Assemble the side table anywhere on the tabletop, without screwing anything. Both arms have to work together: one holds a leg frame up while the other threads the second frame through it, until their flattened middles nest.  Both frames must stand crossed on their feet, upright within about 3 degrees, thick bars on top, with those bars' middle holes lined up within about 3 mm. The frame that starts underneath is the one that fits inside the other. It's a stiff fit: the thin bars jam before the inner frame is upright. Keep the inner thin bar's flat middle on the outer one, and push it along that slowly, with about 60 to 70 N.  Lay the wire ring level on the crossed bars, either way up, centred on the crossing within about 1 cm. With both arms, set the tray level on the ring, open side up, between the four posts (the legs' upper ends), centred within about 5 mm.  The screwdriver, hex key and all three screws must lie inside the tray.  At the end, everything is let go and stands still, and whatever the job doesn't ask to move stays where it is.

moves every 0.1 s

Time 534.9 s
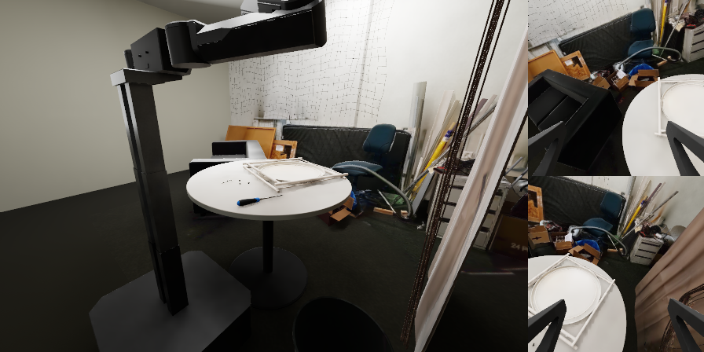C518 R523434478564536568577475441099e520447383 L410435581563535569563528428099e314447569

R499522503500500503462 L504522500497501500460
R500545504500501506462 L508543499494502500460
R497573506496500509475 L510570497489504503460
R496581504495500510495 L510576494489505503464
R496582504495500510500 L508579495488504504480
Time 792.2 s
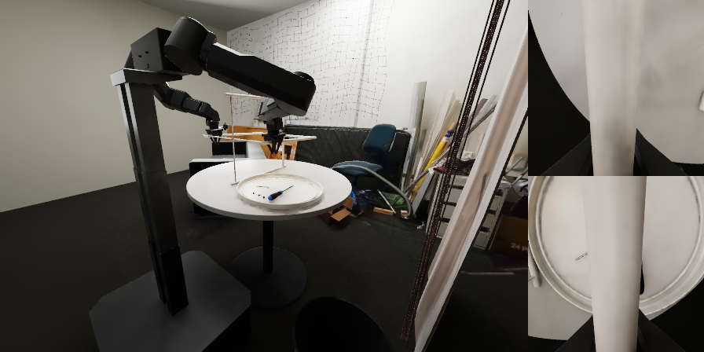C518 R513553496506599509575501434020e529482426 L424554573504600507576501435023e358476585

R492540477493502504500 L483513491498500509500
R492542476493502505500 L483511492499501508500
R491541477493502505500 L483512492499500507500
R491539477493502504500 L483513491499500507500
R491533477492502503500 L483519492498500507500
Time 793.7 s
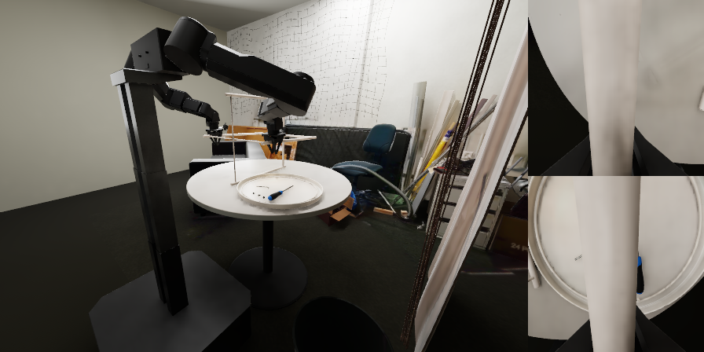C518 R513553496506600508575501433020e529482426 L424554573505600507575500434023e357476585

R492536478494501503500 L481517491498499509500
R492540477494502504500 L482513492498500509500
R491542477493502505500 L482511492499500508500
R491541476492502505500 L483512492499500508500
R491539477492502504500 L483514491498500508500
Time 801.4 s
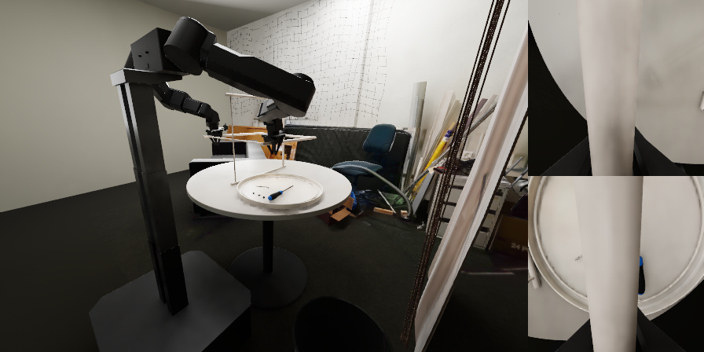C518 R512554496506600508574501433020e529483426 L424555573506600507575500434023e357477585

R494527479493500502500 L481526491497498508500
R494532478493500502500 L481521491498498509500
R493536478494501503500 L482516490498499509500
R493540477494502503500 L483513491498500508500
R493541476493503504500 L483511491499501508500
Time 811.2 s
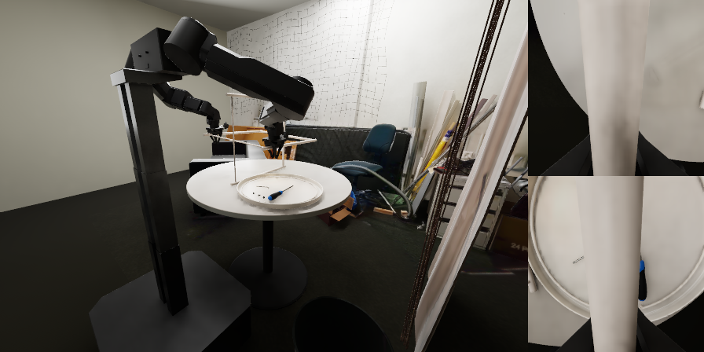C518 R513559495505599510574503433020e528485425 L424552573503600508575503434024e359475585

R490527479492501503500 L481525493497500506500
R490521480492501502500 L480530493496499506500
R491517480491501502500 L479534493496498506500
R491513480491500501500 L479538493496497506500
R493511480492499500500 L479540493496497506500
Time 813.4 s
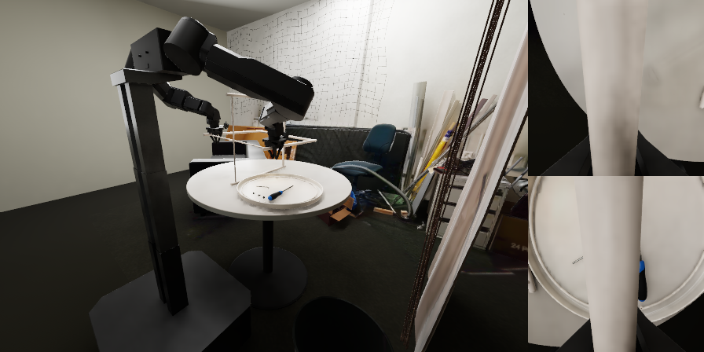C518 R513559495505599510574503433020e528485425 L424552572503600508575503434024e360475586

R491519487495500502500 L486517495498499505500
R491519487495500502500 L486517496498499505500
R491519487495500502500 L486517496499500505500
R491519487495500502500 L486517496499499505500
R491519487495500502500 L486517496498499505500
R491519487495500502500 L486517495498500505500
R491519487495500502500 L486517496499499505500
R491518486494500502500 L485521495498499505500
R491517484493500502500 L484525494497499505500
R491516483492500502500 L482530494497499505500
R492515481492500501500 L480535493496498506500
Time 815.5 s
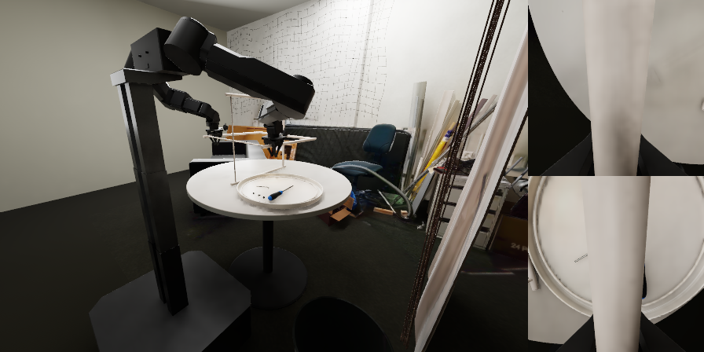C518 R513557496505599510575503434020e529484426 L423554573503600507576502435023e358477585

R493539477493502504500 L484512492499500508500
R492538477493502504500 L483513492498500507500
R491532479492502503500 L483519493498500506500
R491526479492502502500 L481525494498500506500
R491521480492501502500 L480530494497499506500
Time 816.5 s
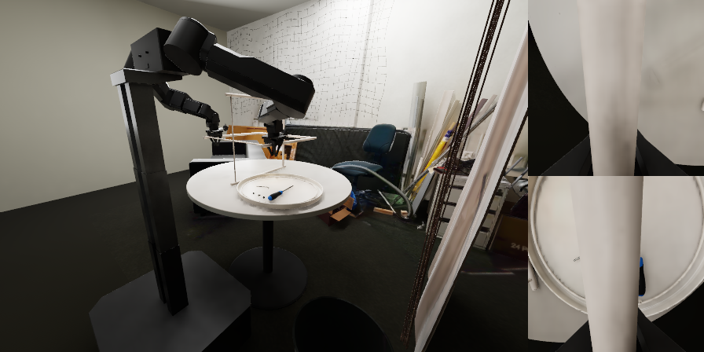C518 R513555496506600507574501433020e529484426 L424556573505600507575501434023e357477585

R493521480493500501500 L481530491496498507500
R492526480494500502500 L480525491497498508500
R492531479494500503500 L481520491497498508500
R492535479494500504500 L482516491498499508500
R492539478494502504500 L482512492498500508500
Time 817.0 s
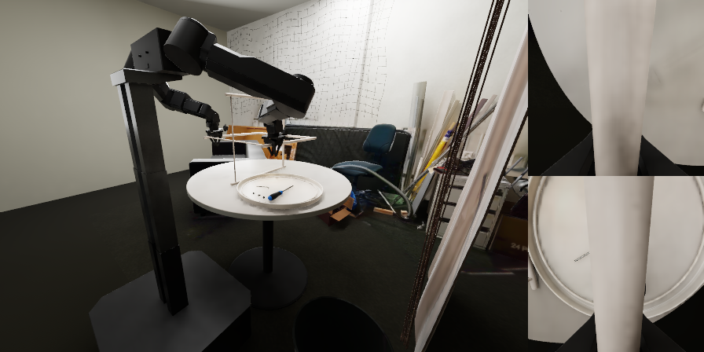C518 R513556496506599509575502434020e529484426 L423555573504600507576502435023e358477585

R493540477493503504500 L483511492499500508500
R493537478493502504500 L484511492499500507500
R492534480494502504500 L485512492499500507500
R491531482494501503500 L485513494499500506500
R491526483494501503500 L485515494498500505500
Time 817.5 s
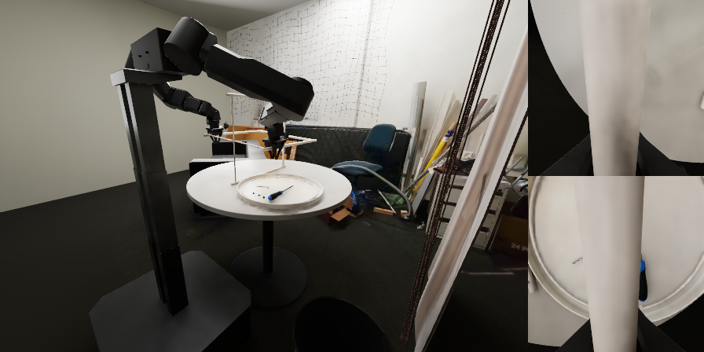C518 R513560495504599510574504433020e528486424 L424552572503600508575503434024e360475585

R491522485494501502500 L486517495498500505500
R492519486495500502500 L487516496499500505500
R491519487495500502500 L486517496498500505500
R492519487495500502500 L486517495498500505500
R491519487495500502500 L486517496498499505500
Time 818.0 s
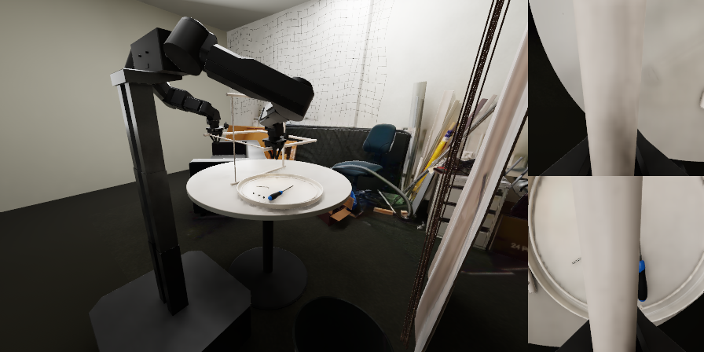C518 R513560495505599510574503433020e528486425 L424552572503600508575503434024e359475585

R491519487495500502500 L486517496499499505500
R491519487495500502500 L486516496499499505500
R491519487495500502500 L486517496498499505500
R491519487495500502500 L486517496498499505500
R491519487495500502500 L486517496499499505500
R491519487495500502500 L486516496499499505500
R491518485494500502500 L485521495498499505500
R491517484493500502500 L484525495497499505500
R491516482493500501500 L482530494497499505500
R492515481492500501500 L480536494496498506500
R492514479492499501500 L479538493496497506500
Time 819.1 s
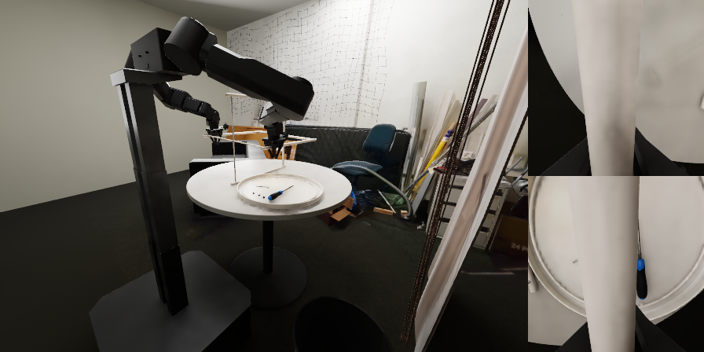C518 R513559495505600508574502432020e528485425 L423555573504600508575502433024e358476585

R493513480492499500500 L479538492496497506500
R500500500500500500500 L500500500500500500500
R500500500500500500500 L500500500
R500503498 L502499500
R501501498 L501502499
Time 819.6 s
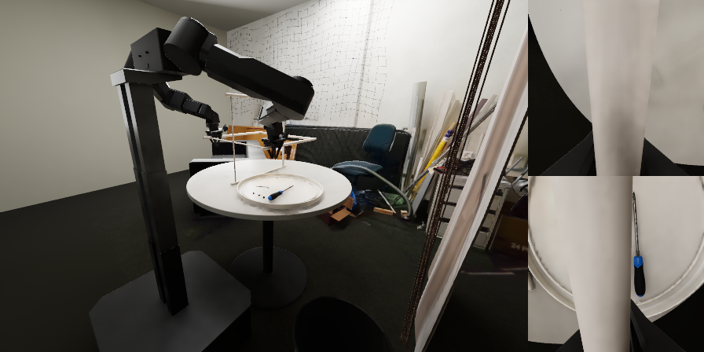C518 R512559494505600507574501432020e528485426 L423556573503600507575502434024e358477585

hold
hold
R501501499 L500502498500501500493
R501500499 L501503498500501500493
R501499498 L502503498500500499495
R501497499500499499500 L502504496
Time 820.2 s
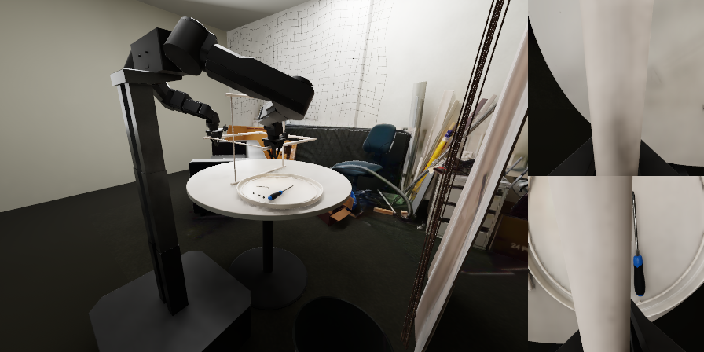C518 R512559494505600506574501432020e528485426 L423556573504600508575502434017e358477585

R501496500 L503505494
R501495499 L503506493498501500500
R502494499 L504505493
R503493499501499499500 L504504494
R502495500 L503503496
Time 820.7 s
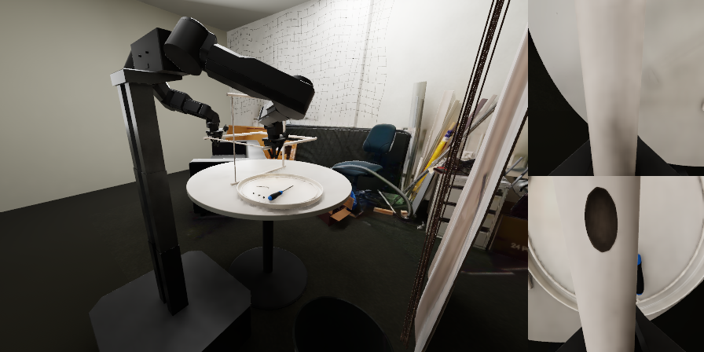C518 R513558493505600505573500432020e529484426 L424557572505600508574501433017e358478585

R502495500 L503503496
R501495501 L502503498
R501495501 L502503498
R502495501 L502503498
R503495501 L502503498
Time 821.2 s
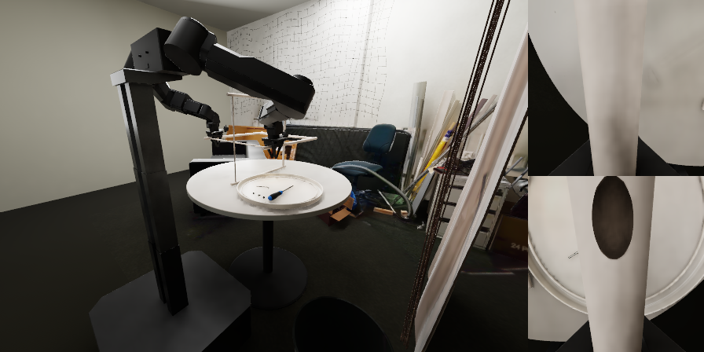C518 R513558493505600506574500433020e529484425 L424557571505600507574501433017e359479585

R503496501 L502502498
R501498501
hold
hold
hold
R500499501500499500522 L501499501500500499483
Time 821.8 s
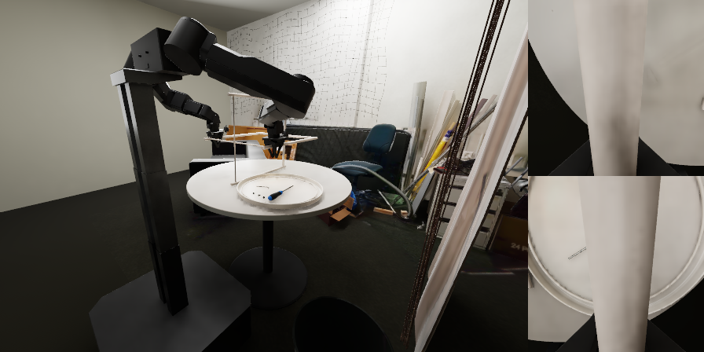C518 R513557493505600506574500433024e529484425 L425558571505600507574501433014e359479585

R500499501500500500522 L500499501500500499483
R501500500500500500514 L498500501500499500490
L498500501500499500490
L499500501500500500490
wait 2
R511496511498500500500
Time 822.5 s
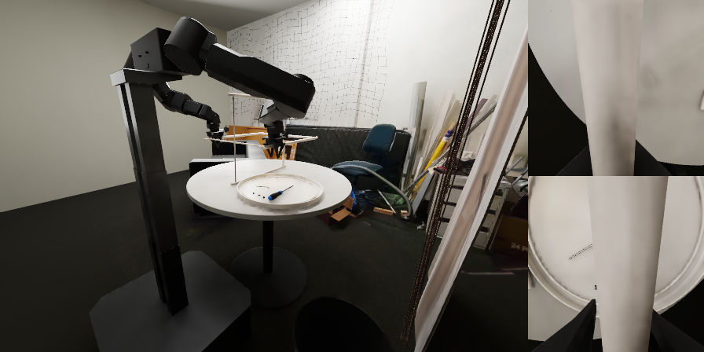C518 R513557493505600506575500434041e529483427 L425558571505600506574500433010e359479584

R521490522497499500500
R538489539496501498500
R540492549496501498500
R541497550494502499500
R542498547493502499500
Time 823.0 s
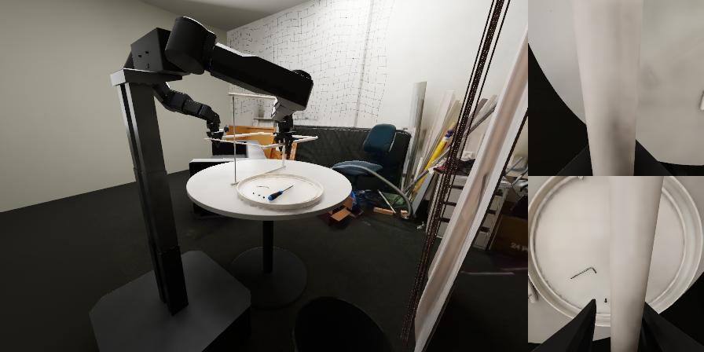C518 R529552511505600498577495436041e529477443 L425558571505600506574500433010e359479584

R545497546494503499500
R544497547494504499500
R544497545494504499500
R543496545494504499500e472486572
R536496535495505499486e470488565
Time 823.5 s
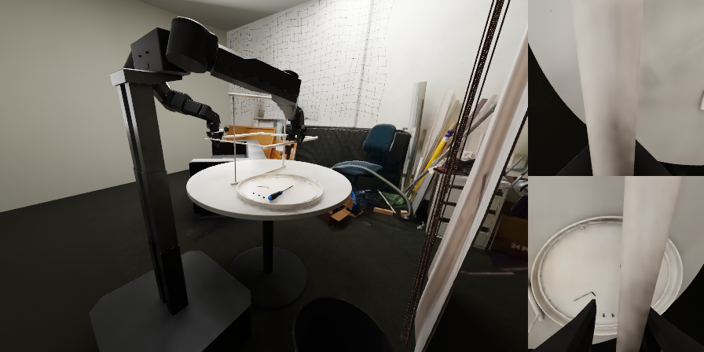C518 R545551530503599489577491437041e523473467 L425558571505600506574500433010e359479584

R534494527495505497486
R520496514497505499506
R509498504499505499516
R502500499500502500510
hold
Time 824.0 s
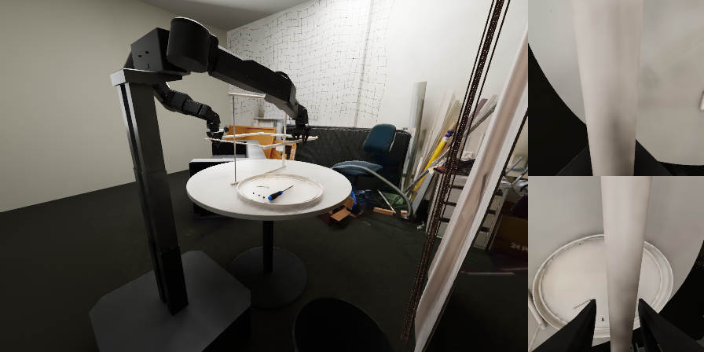C518 R553550538505599484575486435041e515471482 L425558571505600506574500433010e359479584

hold
hold
hold
R500500500500500500460 L499499500500499500532
R500499500500500500460 L499500500500499500532
R500499501500500500473 L500500500500500500527
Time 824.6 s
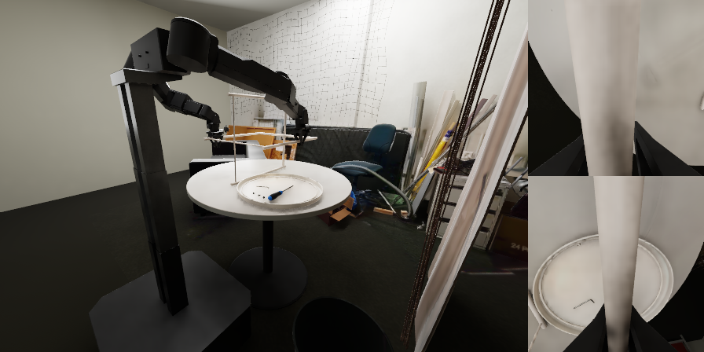C518 R553550537505599484575486435014e515471482 L425558571505600506574500433037e359479584

R500499501500500500486 L501499499500500500507
R500499501500500500486 L500499500
R500499501500500500486
hold
L513494509493501496500
L526489518486501492500
L537486544484497489500
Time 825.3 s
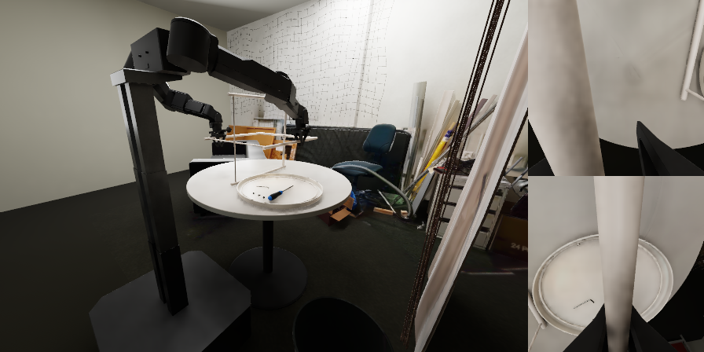C518 R553550537505599484575486435014e515471482 L431556571512599489570483431040e359479585

L542487556482497489500
L543491561482496489500
L547492556482497489500
L539494546486498492486
L530495541489497494486
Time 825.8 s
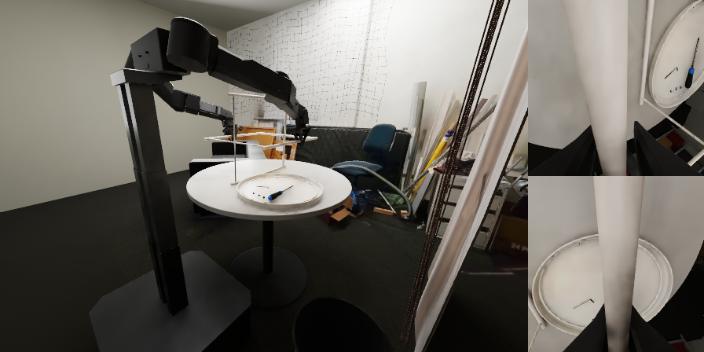C518 R553550537505599484575486435014e515471482 L450551592528586457563450440031e368480585

Re499494503 L515497525494497497507
Re499494503 L507500514500496499516
R503498500 L503499502501499500510
L504498498
R498502501 L504498498
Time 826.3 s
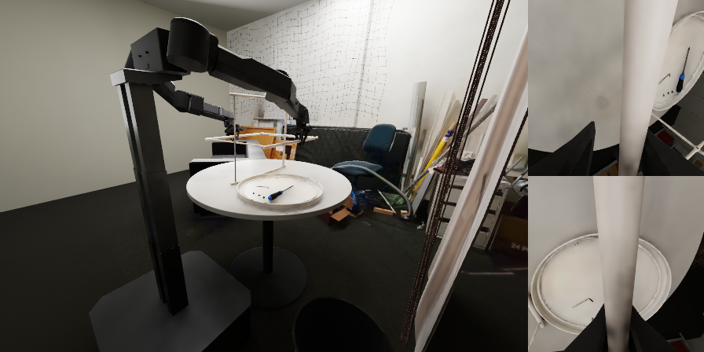C518 R553549537505598483574485435014e514470483 L452552597530585456565448444040e373480584

R498502502 L504497498
R497502502 L503497499500501499460
R498502502 L504497499500501499460
R499501501 L502499500500500500473
L499503500500500501487
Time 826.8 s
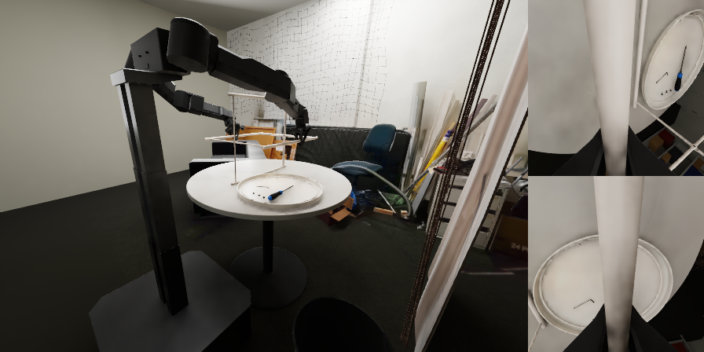C518 R553550538505599484575486435014e514469483 L453550596531584455563447443014e373480585

R500501498 L499503500500500500487
L499503500500499500487
R500501498 L499503500
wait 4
R499495502501500500490 L499496501
R499489504502499499490 L498491502502499499490
R501478508504499497490 L497481503504499497490
R501467513506498496490 L495472505504499496490
R501452523509496494490 L493458510508498493490
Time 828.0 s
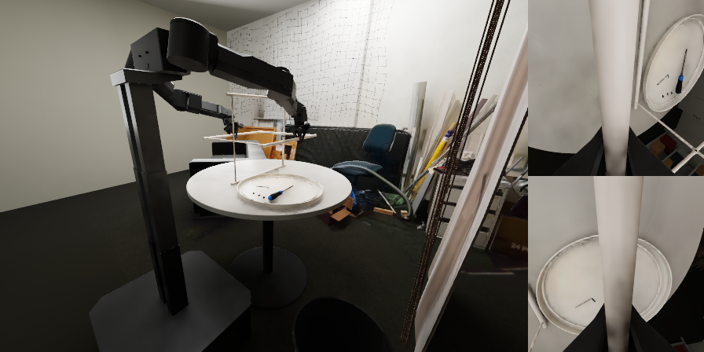C518 R551547538507599486575485435014e516467481 L451548597532585459564449443014e370479585

R505439531513495491490 L494447514511497490490
R504434538516494490490 L492443516514496488490
R502437540518494489490e505465493 L490446517516496487490
R499446537518494490490e504472494 L488454514516496487490
R498449534517494490490 L487459512515496488490
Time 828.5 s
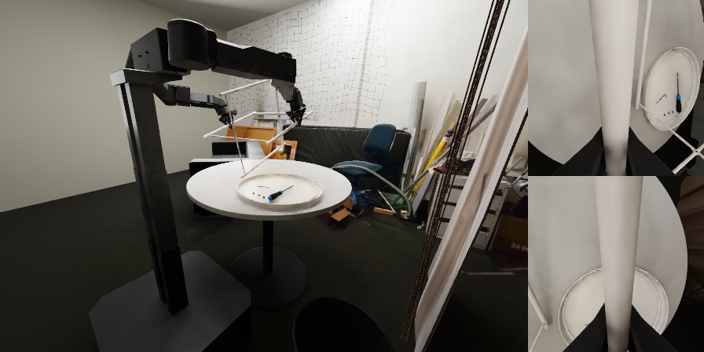C518 R551523556525596512579488439014e518454479 L446529605550585484562453437014e351470585

R499452533517494490490 L489463512515496488490
R498454533517494490490 L489466511516496488490
R496457533517494490490 L487471512516496489490
R494459532517494490490 L486473511516496489490
R494462532518494490490 L486478512516496490490
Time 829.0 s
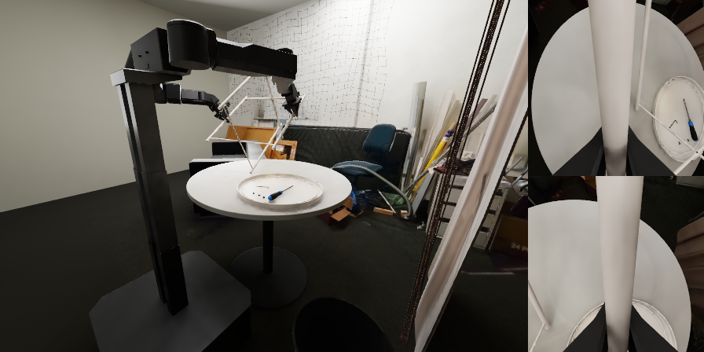C518 R548509570537584539582490444014e519451478 L440521612564576512560460431014e338468582

R493464532518494490490 L485480512516496490490
R491470532518494491490 L485484512516496491490
R489477531518493492490 L483490511516496492490
R489484529518494493490 L483496510516495492490
R490486527518494493490 L483498509516495493490
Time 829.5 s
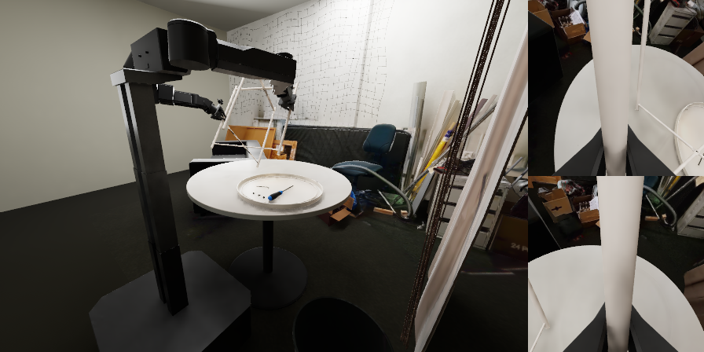C518 R544502584542563565587493451014e519455479 L434519619572559537562471427014e330468579

R489490527518494493490 L484501509516496493490
R489492526518494493490 L485503510517496493490
R490498525518495494490 L484510509516495494490
R490504524518495495490 L485513509516495495490
R490509524517495495490 L485518509516495496490
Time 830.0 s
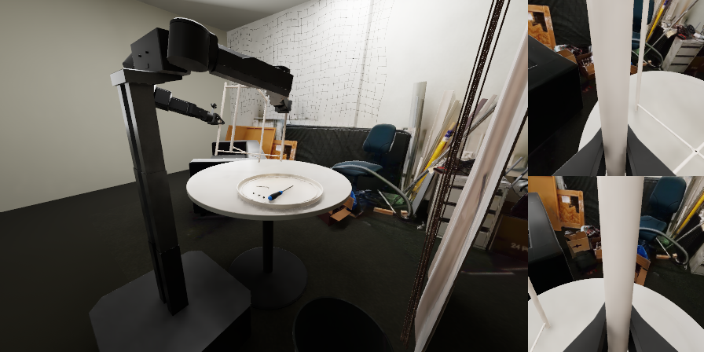C518 R538505595540536584591497459014e516467481 L427525624573535559566486426014e327473576

R491510523518495495490 L488521508516496496490
R494514522517496495490 L490525509516496496490
R495518520516497495490 L491530509515495496490
R497518516513498497490 L493529506511496497490
R499516512509499498490 L496524505508498499490
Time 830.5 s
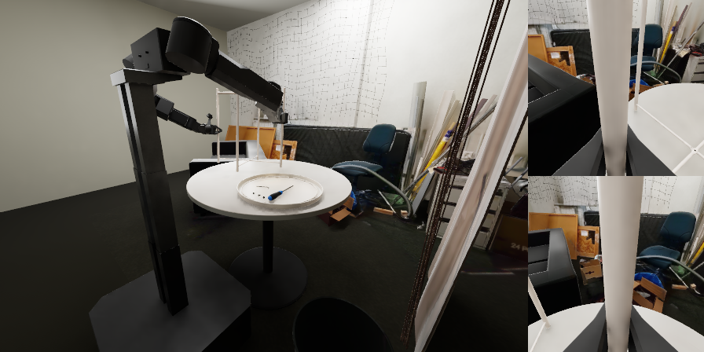C518 R533517604534511594594500466014e507480488 L422538627570514570571500430014e330483575

R503502507506500499490 L499510504504499500490
R504491506503501499490 L501500503
R504485504503501499490 L501495501
R501484505503501499490 L502495501
R501485505503500499490 L502495501
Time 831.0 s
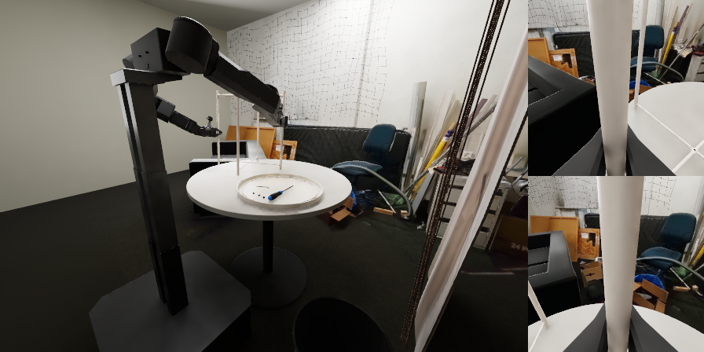C518 R533520604534509594594500466014e504482491 L422540628569512571571501430014e332485575

R501485504503500499490 L502495500
R502486504 L502496500
R501488503 L501497501
R501488503 L500498501
R500490503
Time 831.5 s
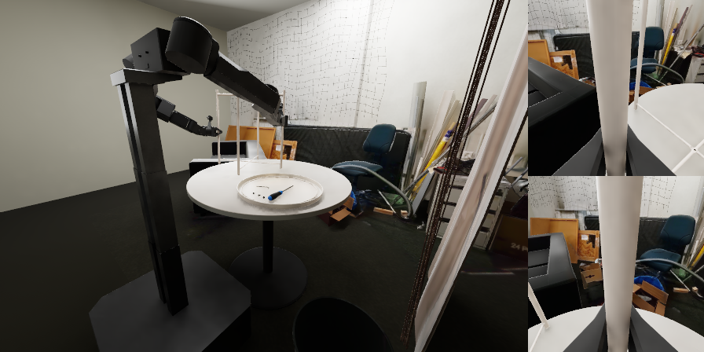C518 R534518605534508594594500466014e504482491 L422539628569511571571501430014e332485575

R501492502
R501495501
R501497501 L499503498
R501498500 L499502499
R500498501 L499502498
R500498501 L499503499
R500498500 L499502499
R500498501
hold
R500501498501500500490 L499504499501500499490
R498503497502500499490 L498506498502500499490
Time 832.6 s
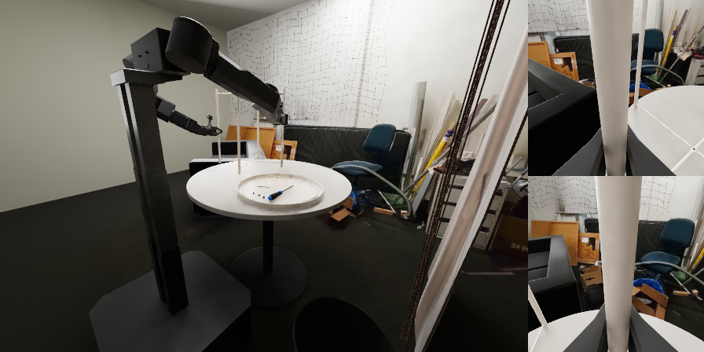C518 R534516605534505594594500466014e504481491 L422538628570509571571502430014e332485575

R500507496 L499509498
R502512496 L499512499
R502516495 L499513500
R500518496 L498514500
R499520496 L498514500
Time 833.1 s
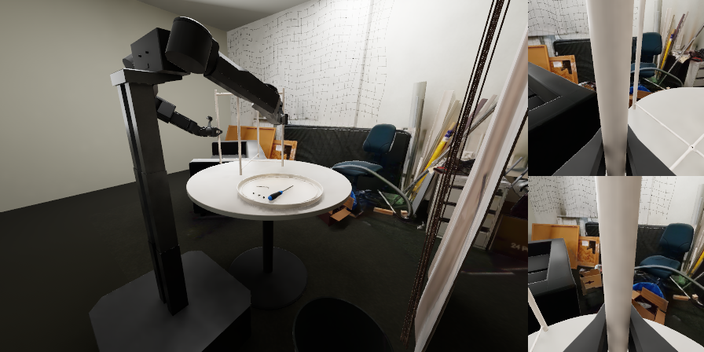C518 R534516605534503594594499466014e504481491 L423539628570507571571502429014e333486575

R499520496 L497515500
R499520496 L498515500
R499520496 L498515500
R499519496 L498513500
R499516496 L498511499
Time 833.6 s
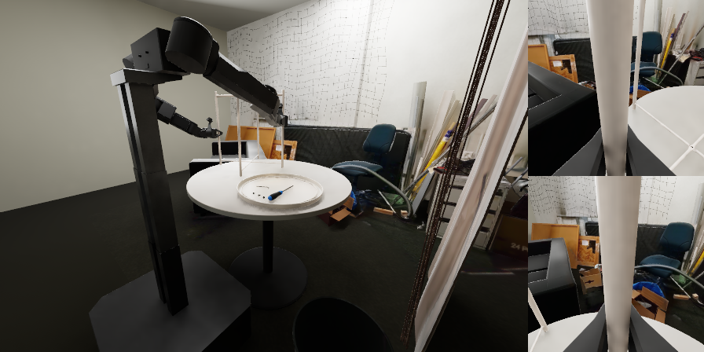C518 R534518606534503594594499466014e503482492 L423541628570508571571502429014e333488575

R499515496 L498509500
R499514496 L498509500
R499514496 L498509499
R499513496 L498508500
R499510497 L498506501
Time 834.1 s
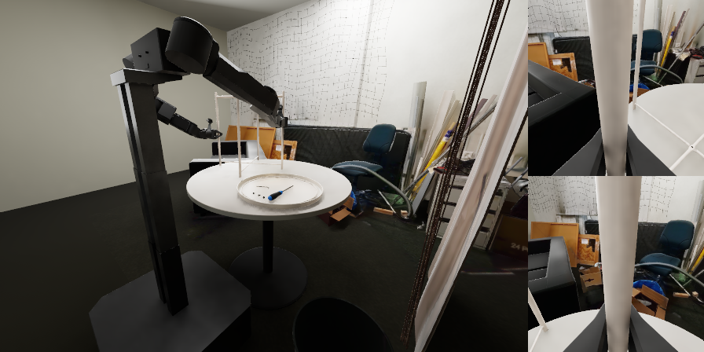C518 R534521605534504594594500466014e502483492 L422543627570509571571502429014e334488575

R499505498 L499502502
R500504499 L499501502
R500504498 L499501502
R501504498 L499501502
R500503499
R500503499 L499500501
R501502498 L500500500
R501502498 L501500500
R501502498 L501500499
R502502497
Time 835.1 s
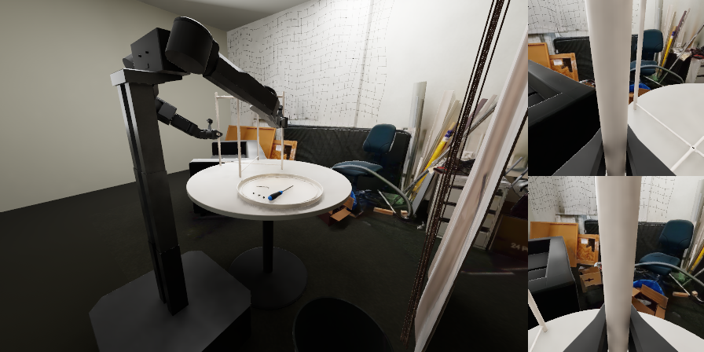C518 R534521605535504594594500465014e502484492 L422543628570509571571502430014e334489575

R502502497 L501500498
R502502498
R502502498 L501500498
R502502497 L501500498
R502502498 L501500498
R502501498 L501500498
R502502498
R502501498 L501500498
R502502499
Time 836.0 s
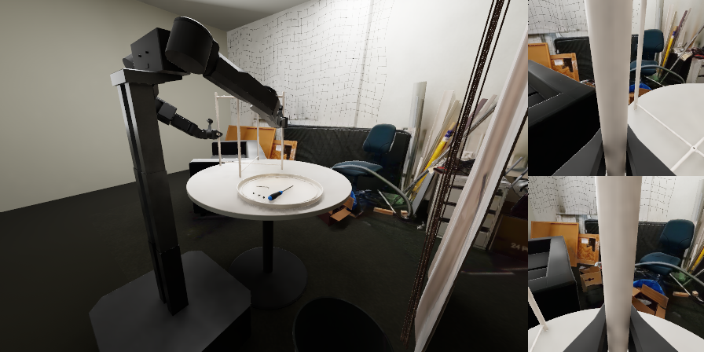C518 R534521604534504594594500466014e503484492 L422543628569509571572502430014e334489575

R502502499
R501501499
hold
hold
R502502499
R502501499
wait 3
R501501499 L501500499
R501501498
R502501497 L501500498
R503501497 L501500498
R502501498
hold
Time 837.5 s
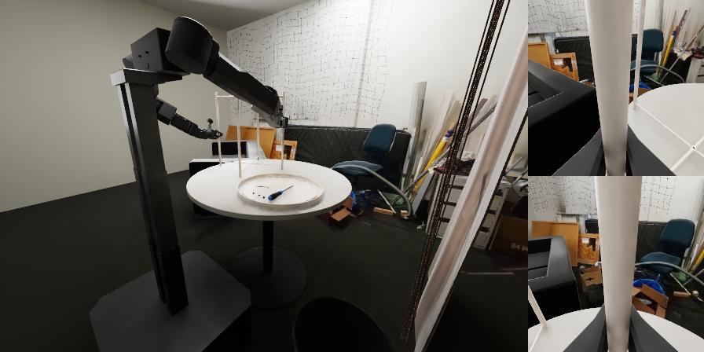C518 R534521604534505594594500466014e504484491 L423543627570509571571502430014e334489575

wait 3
R500500499500500500540 L500500500500500500540
R500500499500500500540 L500500500500500500540
R500501500500500500540 L501499500501500499536
R495500503501499500520 L501496501501500499516
R491500505501499500506 L502497501
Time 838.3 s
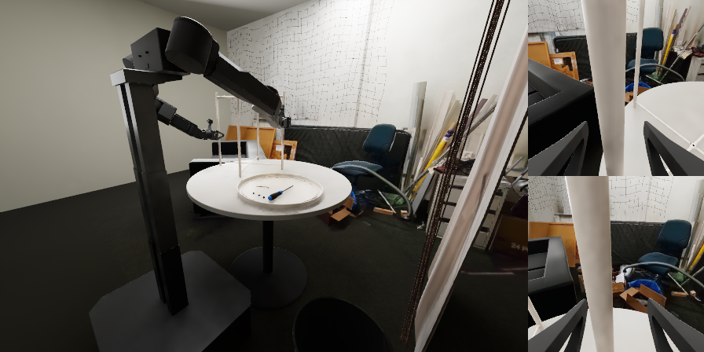C518 R536521602535504594594500465058e505484490 L422544627570510571571502430054e334489575

R493500504 L502497501
R493499504 L501497501
R493499504 L501497501
R493499496 L496497496
R493499488 L491497491
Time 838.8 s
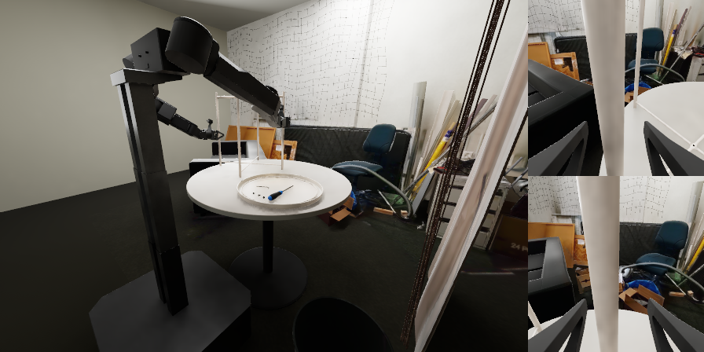C518 R535520603536503593593500464059e505484489 L422544626570509571571503430055e333488575

R488500479 L486497483
R494504470 L479497481
R492505465 L476495478
R487503466 L476496475
R486501479500497501500 L485497483
